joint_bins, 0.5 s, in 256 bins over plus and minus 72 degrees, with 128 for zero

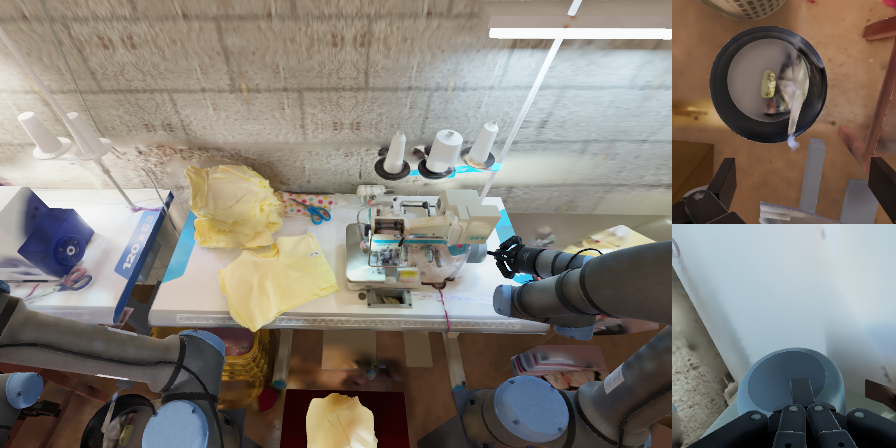R joints -106 -101 -147 18 120 -267, 433 -470 861, 66 33 -67, -75 27 -60, 0. L joints 0 -132 -115 -24 90 269, 133 890 617, 0 0 -100, -1 100 0, 87. Camera -110 47 1725, 63 -4 -78, -7 -100 0

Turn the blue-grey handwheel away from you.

129 131 131 122 127 129 0 128 128 128 128 128 128 254
